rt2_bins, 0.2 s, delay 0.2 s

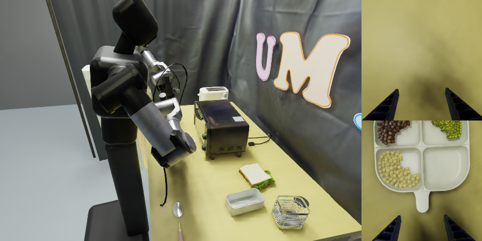R 214 3 84, 21 30 -93, 81 -58 0, 54. L 288 345 117, 28 20 -94, 57 -82 0, 59. Camera 14 -826 728, 24 83 -50, 96 -28 -1

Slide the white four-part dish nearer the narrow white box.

0 129 129 116 121 131 128 133 128 128 128 128 128 128 107
